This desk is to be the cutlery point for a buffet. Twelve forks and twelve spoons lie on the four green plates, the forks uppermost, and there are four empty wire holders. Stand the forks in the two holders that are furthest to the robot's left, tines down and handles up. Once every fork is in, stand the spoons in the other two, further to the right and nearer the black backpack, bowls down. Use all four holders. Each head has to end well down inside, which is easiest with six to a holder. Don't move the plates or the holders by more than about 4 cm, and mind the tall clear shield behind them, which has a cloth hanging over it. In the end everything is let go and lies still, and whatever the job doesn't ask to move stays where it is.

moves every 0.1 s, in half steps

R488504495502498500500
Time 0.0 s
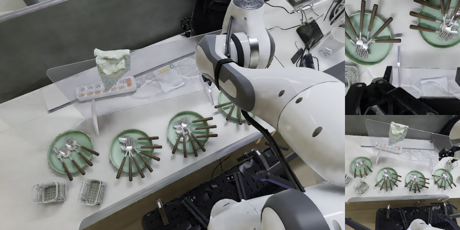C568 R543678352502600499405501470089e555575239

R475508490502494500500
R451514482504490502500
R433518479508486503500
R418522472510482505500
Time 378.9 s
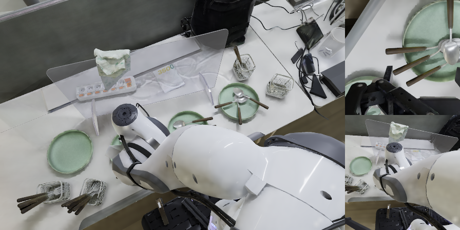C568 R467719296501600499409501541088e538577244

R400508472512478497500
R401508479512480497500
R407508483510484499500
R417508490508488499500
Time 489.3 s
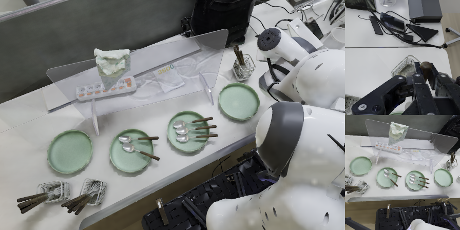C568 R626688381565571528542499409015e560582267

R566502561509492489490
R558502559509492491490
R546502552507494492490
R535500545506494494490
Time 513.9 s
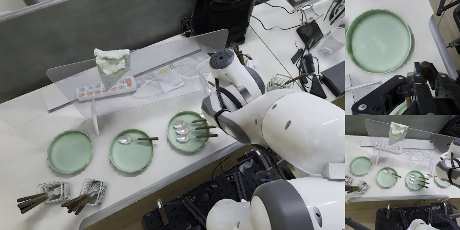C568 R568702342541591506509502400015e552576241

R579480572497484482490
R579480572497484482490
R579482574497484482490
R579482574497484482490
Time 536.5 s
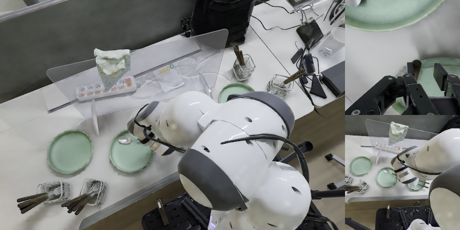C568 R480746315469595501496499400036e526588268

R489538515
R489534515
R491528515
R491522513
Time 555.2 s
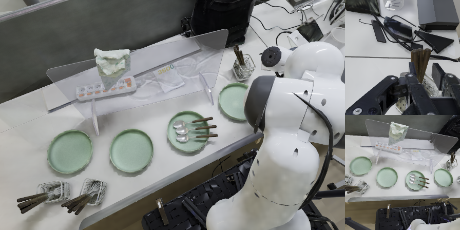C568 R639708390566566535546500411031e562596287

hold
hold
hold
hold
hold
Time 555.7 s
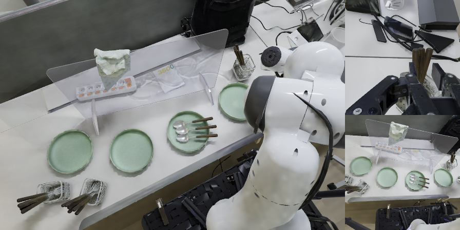C568 R639708390566566535546500411031e561596287

hold
hold
R496488498
R490476495
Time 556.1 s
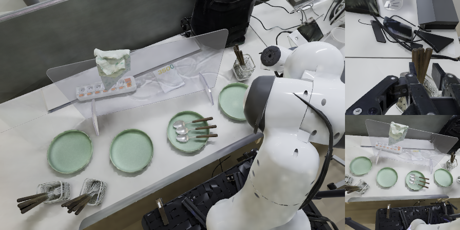C568 R639708391567566534545501411031e561595287

R479454488
R467436481496498502500
R448440466491500507500
R433448453489500515500
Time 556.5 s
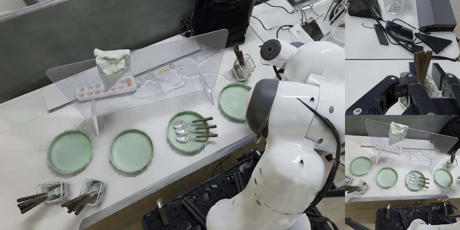C568 R635700390566567533544502410031e560592282

R422478442486502521505
R416504438484504525505
R419524436482504527510
R420534438482504529506
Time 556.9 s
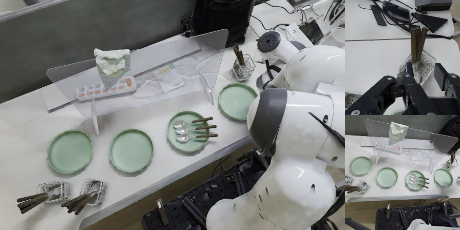C568 R622700384558577526540501408039e559586274

R424536440484504529509
R426534442486504529505
R428528444488504529511
R428524444488504529506
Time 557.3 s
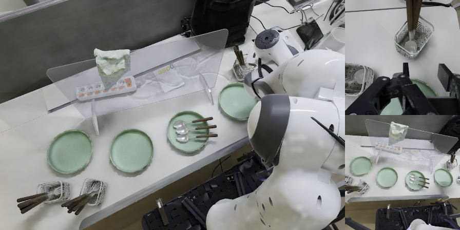C568 R610706377547587518536500407050e558584271

R428520444488504529511
R428516444488506529506
R426514444490506529510
R428512446490506527505
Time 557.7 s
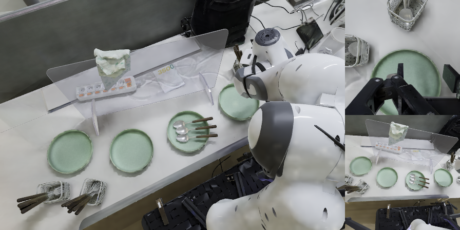C568 R598709369533594511531500405062e557583267

R428512446492506527509
R430512447492506527505
R430512447494506528511
R432512447494506528506
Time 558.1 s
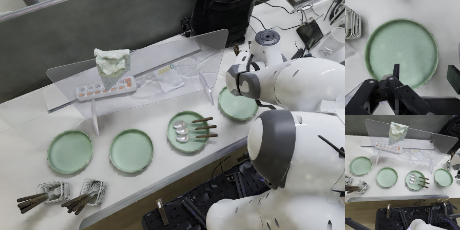C568 R587712363522598505527499404070e556581264

R432512449494506528511
R434510449496506526506
R434510451496508526510
R434510449496508526505
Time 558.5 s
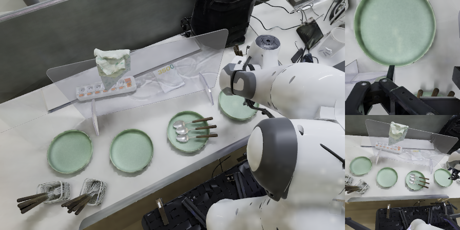C568 R574715356508600501522499403082e555580261

R434510449498508526507
R434508451498508524500
R432508451498508524500
R432506451498508524500
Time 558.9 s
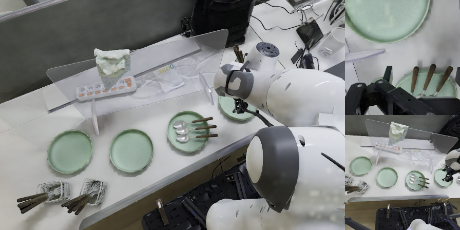C568 R561717347492600497516498401089e554579258

R429506453500508524500
R431506455500508522500
R454502466503506516500
R462502471503506514500
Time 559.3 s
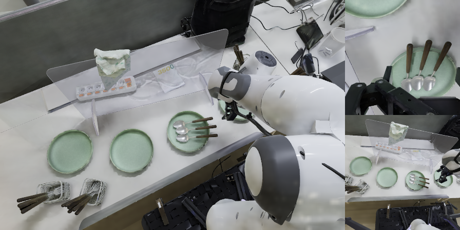C568 R550719341481598496512498401089e553578255

R468502475503506512500
R470502478503506512500
R475500482503504508500
R481500487506502506500
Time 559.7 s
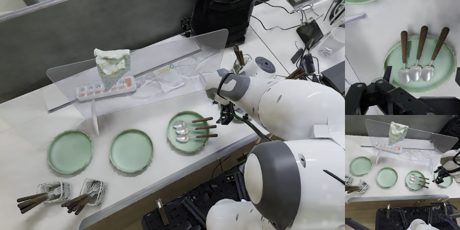C568 R545720337474597495508497400089e553578253

R485498491506502506500
R488498493506502506500
R490498495506502504500
R494498498506500502500
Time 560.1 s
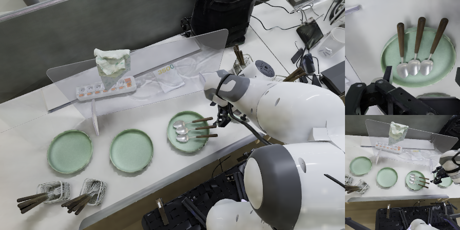C568 R541720335471596495507497400089e552577252

R494498498506500502500
R494500498506502502500
R496500498506502502500
R502498500506500500500
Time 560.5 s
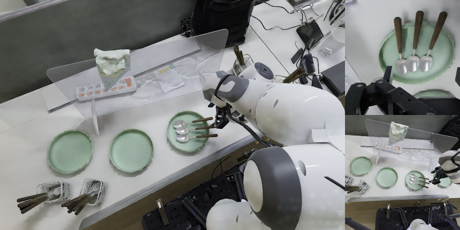C568 R539721333469595495506497400089e552577252

R508498505506500498500
R510496507506500498500
R509496509506500498500
R509496509506500498500
R510498507506500498500
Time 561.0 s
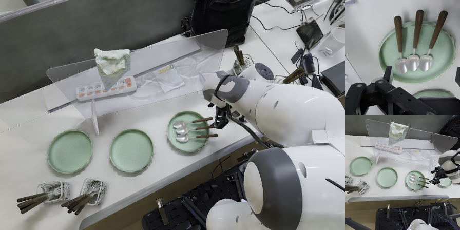C568 R539720334469595496506498400089e552577251

R510500505
R508500503
R506500502
hold
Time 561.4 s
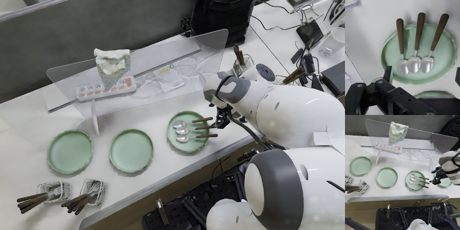C568 R540720334469595498506500400089e552577250

hold
hold
hold
hold
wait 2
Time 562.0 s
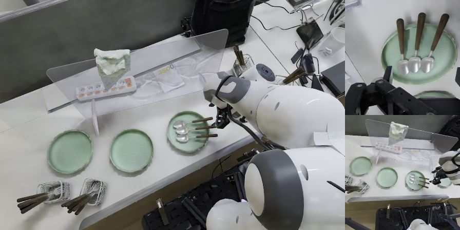C568 R540720334469595498506500400089e552577251

R506520498500500500460
R512538497500500500460
R521564494500500500460
R527584492498500500460
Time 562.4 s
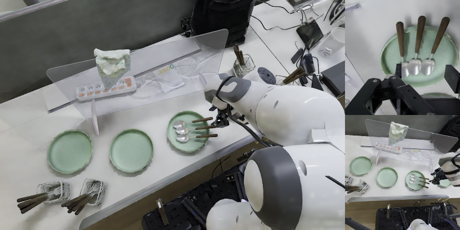C568 R542723333469595500506502400059e552578253

R529596492496500498469
R529602494496500498479
R524598498496498498490
R518590503
